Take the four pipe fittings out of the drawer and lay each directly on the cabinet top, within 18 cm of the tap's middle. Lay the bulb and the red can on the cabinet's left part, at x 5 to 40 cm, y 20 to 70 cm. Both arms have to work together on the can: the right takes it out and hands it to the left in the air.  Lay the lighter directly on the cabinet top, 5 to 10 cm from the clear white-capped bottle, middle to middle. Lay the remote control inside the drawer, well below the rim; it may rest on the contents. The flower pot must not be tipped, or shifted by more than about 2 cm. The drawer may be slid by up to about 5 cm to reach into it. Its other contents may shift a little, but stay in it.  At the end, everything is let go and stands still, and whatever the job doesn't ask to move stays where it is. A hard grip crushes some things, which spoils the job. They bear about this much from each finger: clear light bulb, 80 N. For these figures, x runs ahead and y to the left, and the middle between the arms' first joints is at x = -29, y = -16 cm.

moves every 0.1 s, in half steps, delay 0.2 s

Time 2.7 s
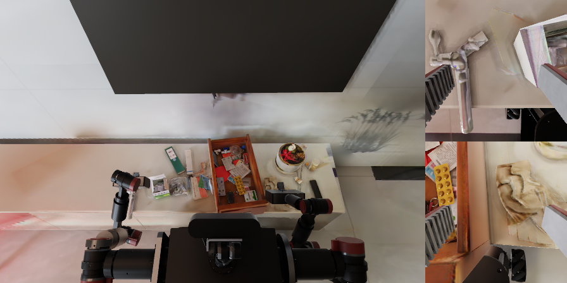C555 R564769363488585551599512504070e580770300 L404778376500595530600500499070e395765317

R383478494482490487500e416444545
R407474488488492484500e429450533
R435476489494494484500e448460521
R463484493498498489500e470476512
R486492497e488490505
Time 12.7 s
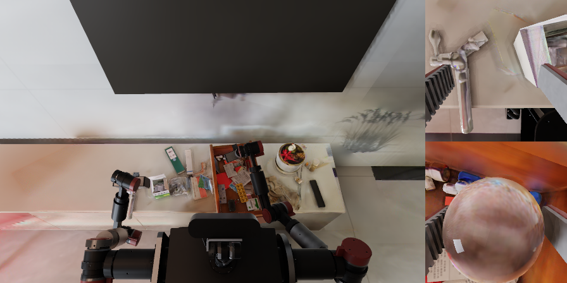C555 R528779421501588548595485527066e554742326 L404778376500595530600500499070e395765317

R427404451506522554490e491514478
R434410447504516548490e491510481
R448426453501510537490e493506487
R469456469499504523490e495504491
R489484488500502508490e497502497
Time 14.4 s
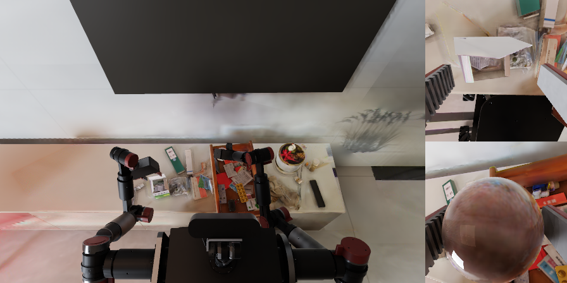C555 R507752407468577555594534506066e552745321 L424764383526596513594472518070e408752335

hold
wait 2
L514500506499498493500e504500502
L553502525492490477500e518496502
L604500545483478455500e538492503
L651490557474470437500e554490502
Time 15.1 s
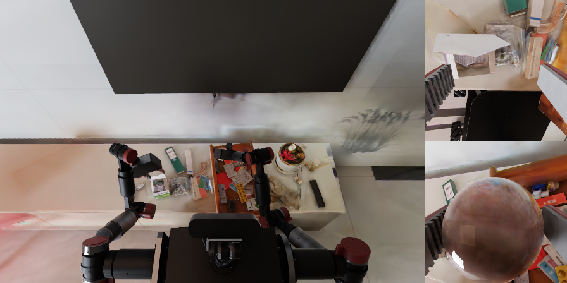C555 R507752407468577555594534506066e552745321 L429763384533594511591466522070e412749338

L678474559463466425500e564486501
L686454557453464420500e568482500
L674440549448466423500e565482497
L653436541447472429500e560482494
L615442530454480444500e547484495
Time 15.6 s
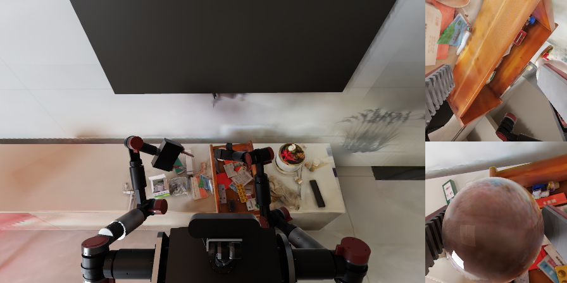C555 R507752407468577555594534506066e552745321 L471756399581559503544436562070e425746338

L569462518470488465500e527490497
L525484507491496487500e511496498
hold
hold
hold
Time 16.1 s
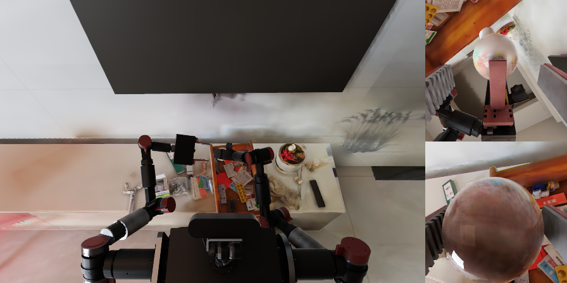C555 R507752407468577555594534506066e552745321 L491747405596528503513446583070e434743337

hold
L511502500
L524504499
L528504498
L527506497
Re512504508 L527506497
Re514504509 L530504497
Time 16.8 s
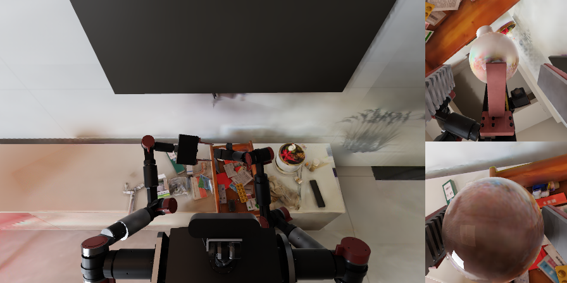C555 R507752407468577555594534506066e552745321 L496747405596528503513446583070e436743336

L526502498
L523506501
L525508501
L527508500
L527508500
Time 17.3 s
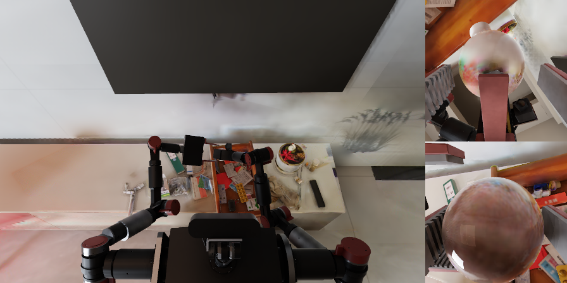C555 R507752407468577555594534506066e553745322 L502748405596528503513446583070e439743335

L527508500e497506497
Re512502508 L527508500e496506498
Re512502508 L521506499
L511504500
L504500499
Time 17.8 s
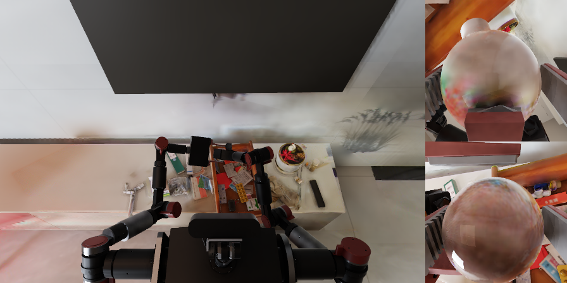C555 R507752407468577555593535506066e554745323 L509750405596528503513446583070e441743334

L500500500500500500493
L500500500500500500493
L500500500500500500486
L500500500500500500486
L500500500500500500486
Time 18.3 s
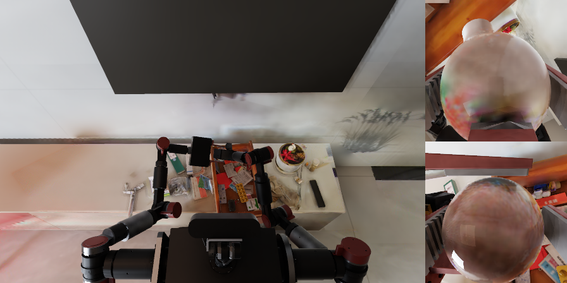C555 R507752407468577555594535506066e554745323 L510751405596528503513447583064e441743334

L500500500500500500493
L500500500500500500493
R500500500500500500514 L500500500500500500493
R500500500500500500506
hold
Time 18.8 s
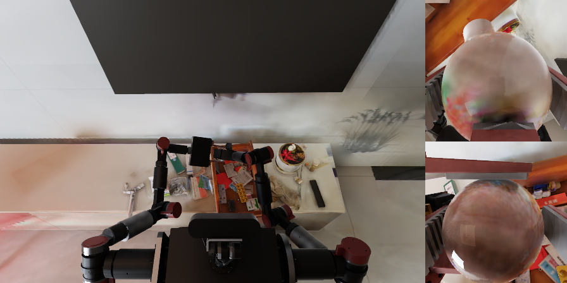C555 R507752407468577555594535506066e554745323 L510751405596528503513447583063e441743334

hold
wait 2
R503490494 L500496500
R506480489 L500494500
R506476489 L500494500
R506476489 L500492500
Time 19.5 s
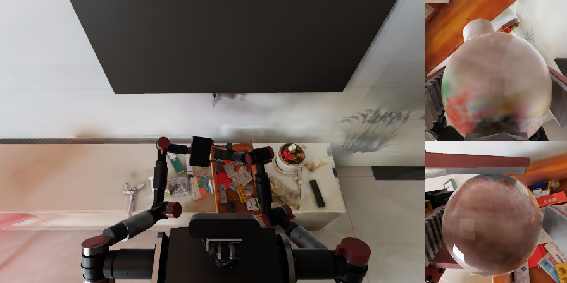C555 R507751406468577555594535506071e554745323 L510751405596528503513446583063e441743334

R506478492 L500492500
R503488494 L500496500e486506502
R503488494 L500496500e486508502
R505484493 L496496501
R503484494 L497492500
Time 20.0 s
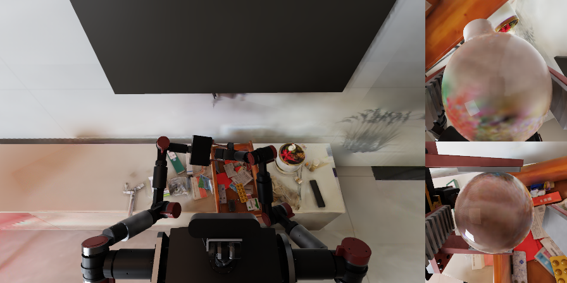C555 R509746403468577555594534506071e554744325 L511749404596528502514446583063e440743335

R503486494 L499494499
R503486494 L497494500
R503488494 L499494501
R503490497 L500496500
R503490497 L499496499e489506502
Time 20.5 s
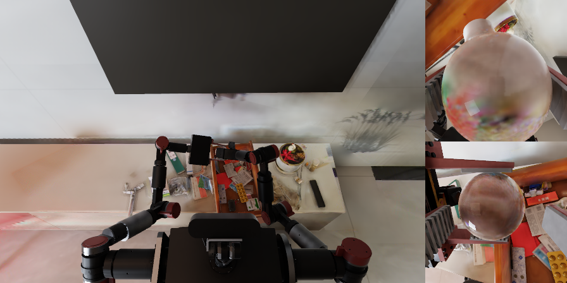C555 R510743402468577555594534506071e554742326 L510747405596528503513446583063e439743335

R503490497 L497496500e489506502
R502492496
R500496497 L500498500
R502488496500500500493 L494490500
R505476493500500500493 L490484501
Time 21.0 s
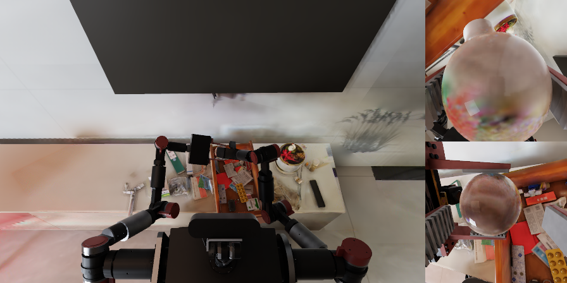C555 R510740401468577555594534506071e553741326 L510746405596528503513446583063e438744335

R504478496500500500493 L492486500
R501490499500500500495 L497494500
hold
hold
hold
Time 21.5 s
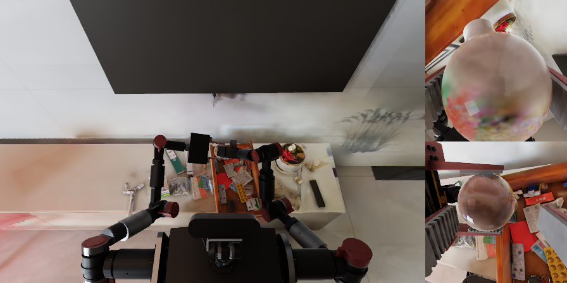C555 R511737400468577555594534507063e553739328 L508744404596528503514446583063e437743336

hold
L485516511500496506490e491500503
L440560542498488521490e468502513
L373616577496478539490e435502524
L301650603497470555490e407498532
L228660607496464569490e384492534
L324590563498476542490e428494520
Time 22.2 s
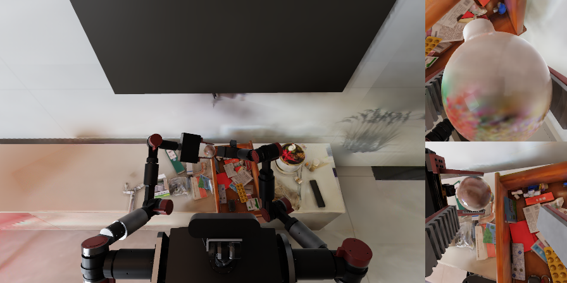C555 R511737400468577555594534506062e553739328 L489761416587548512515451586063e428744339

L291578552497474544490e423488514
L174598551492464565490e386474518
L267558531494474544490e419480513
L273530508494476541490e423476506
L188528490489468556490e401466502
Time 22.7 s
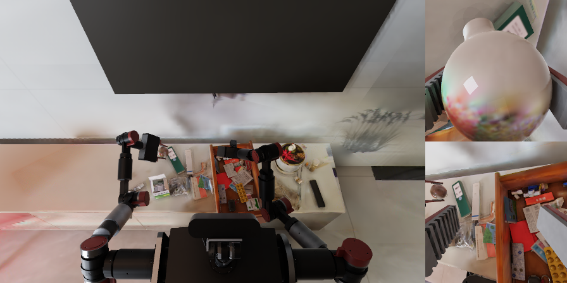C555 R511737400468577555594534506062e553739328 L423789432547584528512462592063e403740344

L282510489493476537490e432476500
L330494478493482528490e448478497
L306490464492480535490e439476493
L347486470495482527490e452482493
L445494488497494508490e482492498
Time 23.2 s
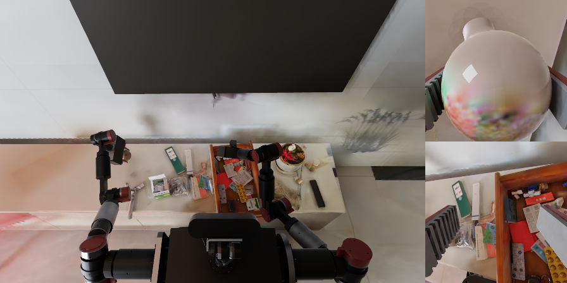C555 R511737400468577555594534506062e553739328 L366792429508596527504472596063e386734345

L490500498
hold
hold
hold
L500512500
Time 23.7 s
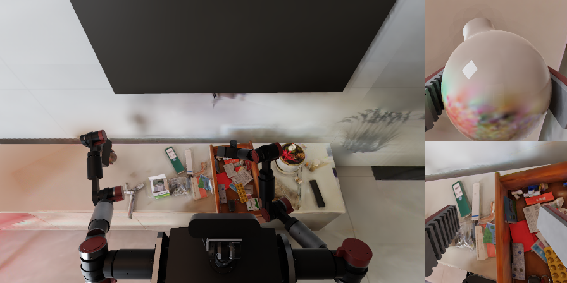C555 R511737400468577555594534506062e553739328 L353791426499597526501474597063e381732344

L500524500
L501528499
L501528499503500500490
L500524500
L501520499
L500516500
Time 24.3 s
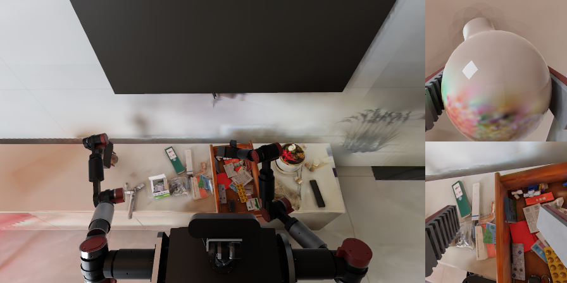C555 R511737400468577555594534506062e553739328 L352797426499596526501474596063e381734343

L500510500500500500514
L500502500500500500507
hold
hold
hold
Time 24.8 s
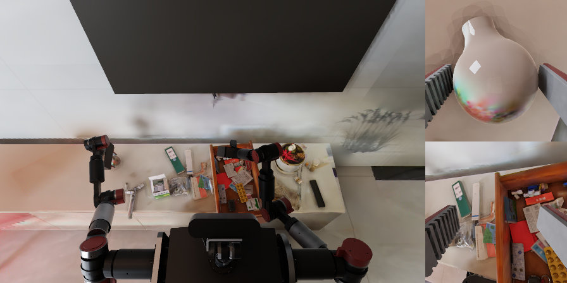C555 R511737400468577555594534506062e553739328 L352799426499596527501473596069e381735342

hold
L500488500
L500476500
L500472500
L500472500
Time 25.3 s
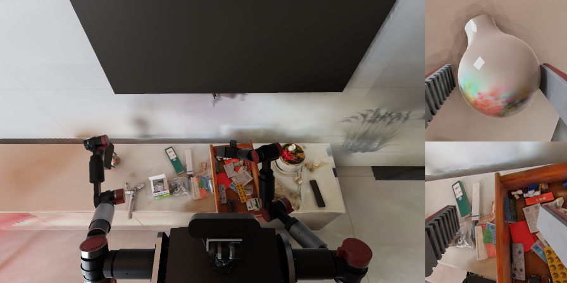C555 R511737400468577555594534506062e553739328 L353798426499596527501473596069e381734343

L500472500
L500472500
L500472500
L500470500
L500470500
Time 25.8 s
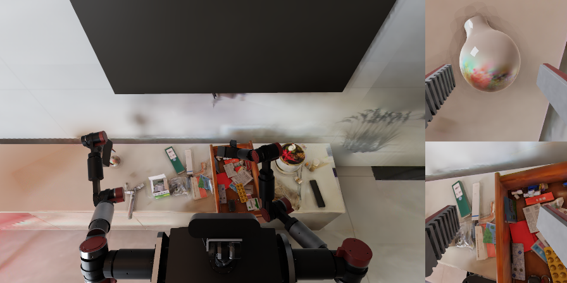C555 R511737400468577555594534506062e553739328 L353791426499596527502473596069e381733343

L499478501
L499480501500500500493
L499478499500500500493
L500486500500500500486
L500496500500500500486
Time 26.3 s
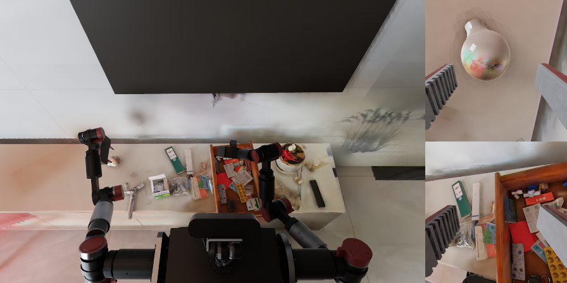C555 R511737400468577555594534506062e553739328 L353784426500596527502473596065e380731344

L500500500500498500487
L500500500500498500492
hold
hold
hold
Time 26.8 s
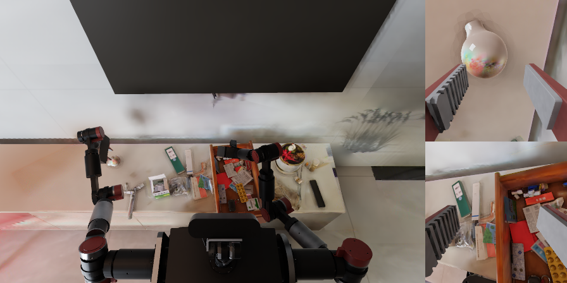C555 R511737400468577555594534506062e553739328 L353783427499596527501473596046e380730345

R501508507501500499500e504506499
R505526526506504495500e513516496
R507552546512508489500e523528495
R513580561515510484500e536540491
R517604569516510479500e543546487
R520622566518508478500e549552482
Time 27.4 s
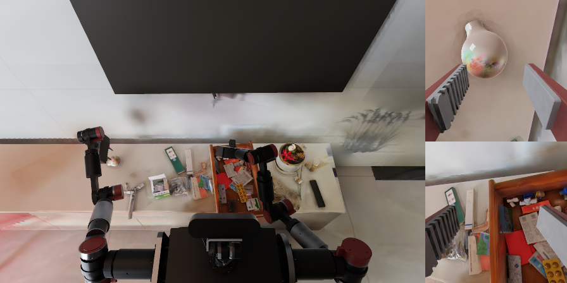C555 R511744407474575561596529505062e557743327 L353783426499596527501473596045e380730345

R522636556519502477500e552554476
R524642541516498477500e552552474
R523640525514496479500e549544474
R519624512511492482500e545538475
R517598501508492488500e535528479
